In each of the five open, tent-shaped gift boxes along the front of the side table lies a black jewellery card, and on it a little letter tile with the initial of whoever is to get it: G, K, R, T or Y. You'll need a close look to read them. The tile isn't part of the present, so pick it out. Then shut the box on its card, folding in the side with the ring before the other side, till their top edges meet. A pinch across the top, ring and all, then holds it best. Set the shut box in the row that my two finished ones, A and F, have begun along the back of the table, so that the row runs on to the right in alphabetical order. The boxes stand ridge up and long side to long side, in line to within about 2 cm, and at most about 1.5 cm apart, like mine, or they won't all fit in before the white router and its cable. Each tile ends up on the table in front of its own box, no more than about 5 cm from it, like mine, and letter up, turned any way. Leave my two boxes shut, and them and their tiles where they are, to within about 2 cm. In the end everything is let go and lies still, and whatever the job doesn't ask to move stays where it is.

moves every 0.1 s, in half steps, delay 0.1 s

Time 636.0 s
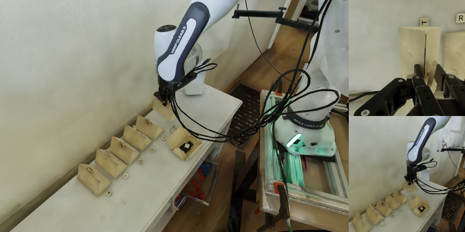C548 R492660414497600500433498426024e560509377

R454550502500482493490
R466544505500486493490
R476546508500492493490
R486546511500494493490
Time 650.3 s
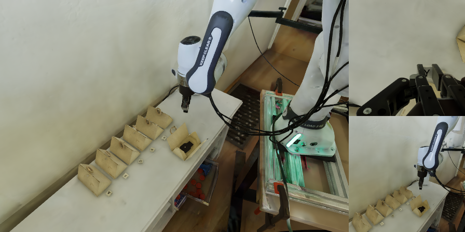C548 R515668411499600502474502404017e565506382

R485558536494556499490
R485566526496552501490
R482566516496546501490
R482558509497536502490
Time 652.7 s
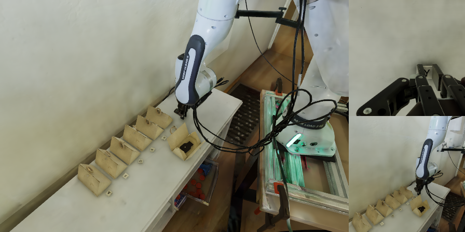C548 R513688418500600500438500421017e552523390

hold
hold
hold
hold
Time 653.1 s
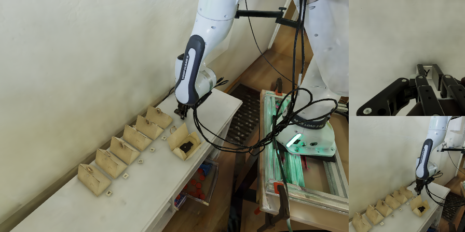C548 R514688417500600500439500421017e552523390

R500496500500500500540
R500496500500500500540
R500464500500492500540
R500432500497484500540
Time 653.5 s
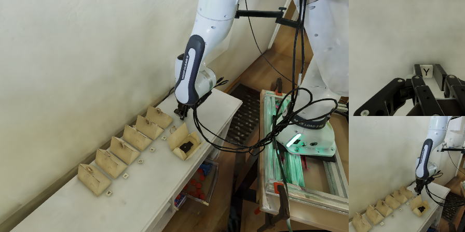C548 R514688417500600500439500421030e553522390

R502420499496470501540
R506414498494458499540
R514422492493450498536
R522430489493448498528
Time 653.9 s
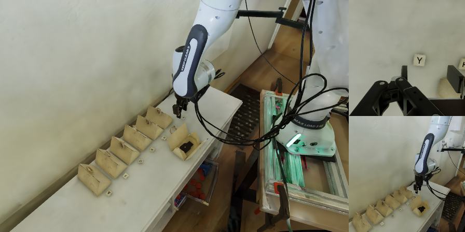C548 R511680417500600497451497413064e557517389

R521438482492446499519
R521444474492446499510
R519450466492444499500
R517454460492444499500
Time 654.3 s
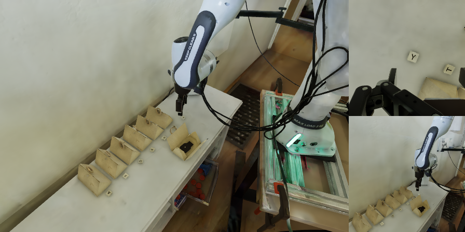C548 R512672414502600492475493403088e563511389

R516462455492444499500
R515468454493444500500
R516474455494444499500
R518478454494444499500
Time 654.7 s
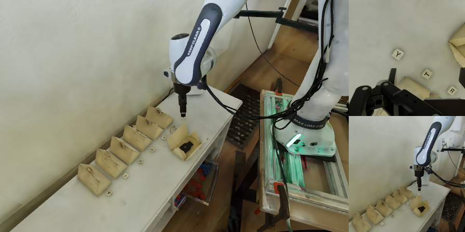C548 R512668408505599487503487401088e566508389

R518480454494444499500
R515482454494444499500
R515482456494444499500
R515482456494444499500
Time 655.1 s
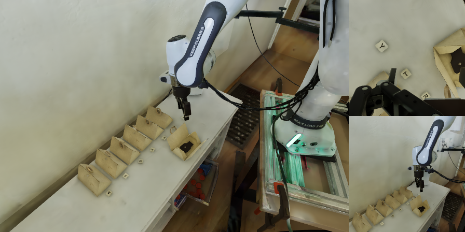C548 R512666400509598485530483406088e567506388

R515484456494444499500
R514484459493446500500
R514484459493446500500
R514484462494446499500
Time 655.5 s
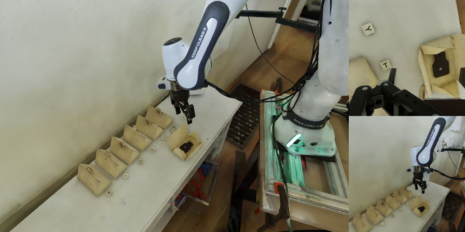C548 R513665392514597482554478419088e568506387

R512486476497460500500
R510486480500474500500
R508488484503484500500
R509488486503488500500
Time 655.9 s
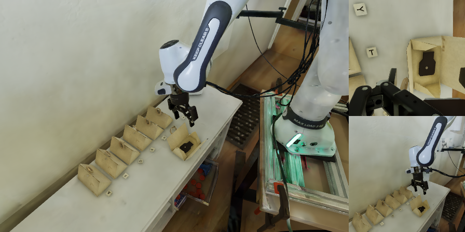C548 R513664386517597482568475431088e568505386

R511488484503490500500
R512488486504492499500
R512488486504492499500
R512488486504492499500
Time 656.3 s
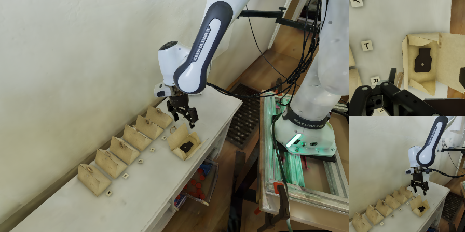C548 R513664383518597481570474434088e568505386

R512490489506494501500
R511490494506494501500
R512492499506496501500
R511492502506496501500
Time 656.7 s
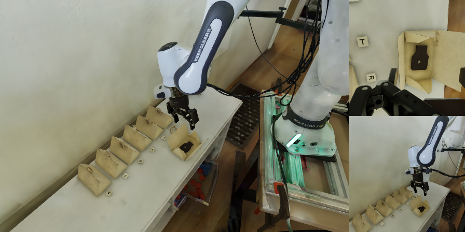C548 R513663381518596481571474435088e568505385

R511492504506496501500
R510492503506496501500
R508492504
R504494502
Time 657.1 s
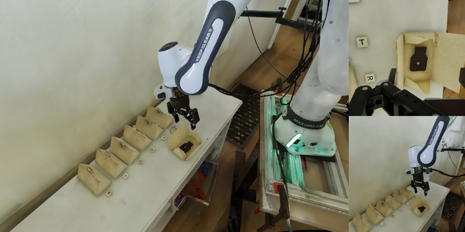C548 R514663381519597482573474436088e569504385

hold
hold
hold
R497504500
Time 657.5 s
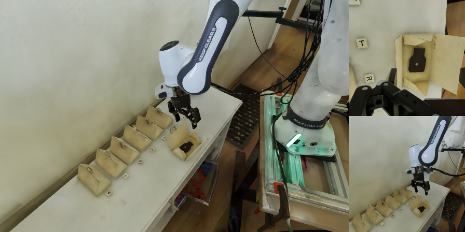C548 R514662381519597484573475436088e570503384

R498504501
R498504501
R498504501
R498504501
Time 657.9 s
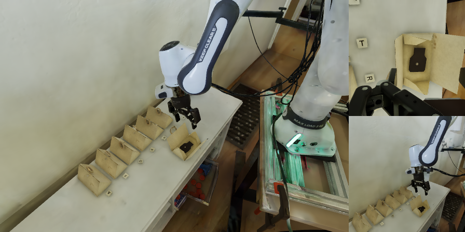C548 R514662381518597484573476436088e570503384

R498504501
R498504501
R502520503
R505536506
R509550508
R509558508
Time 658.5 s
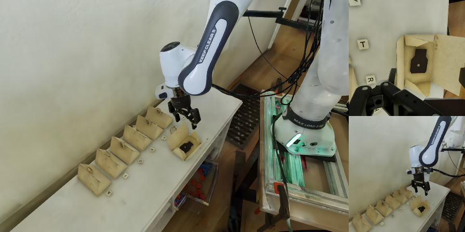C548 R515664382518597484573476436088e569504385

R507568502
R503572500
R498560497
R495542496
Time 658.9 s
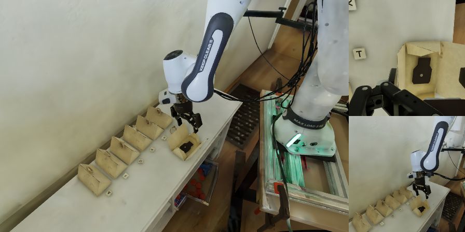C548 R517672383518597484573476436088e564509387

R492524496
R494508495
R500500493
R506492488
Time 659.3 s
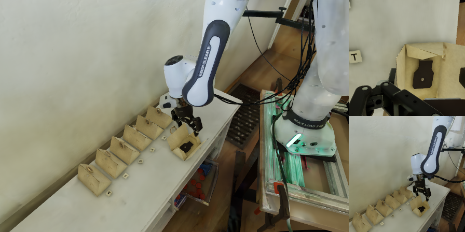C548 R518676382518597484573476436088e562511388

R512488483
R517486482
R515482484
R515482484
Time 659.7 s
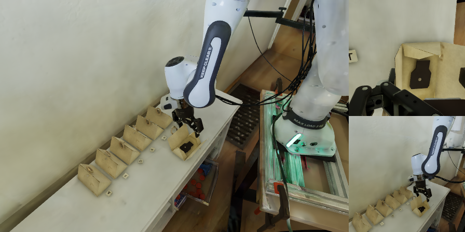C548 R519676380518597484573475436088e562511388

R515482484
R517484482501502502500
R516486481
R512488483
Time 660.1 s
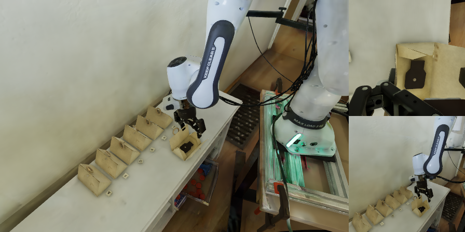C548 R521675379518597484573476436088e563510387

R509488488
R504488492
R501488494
R501488494
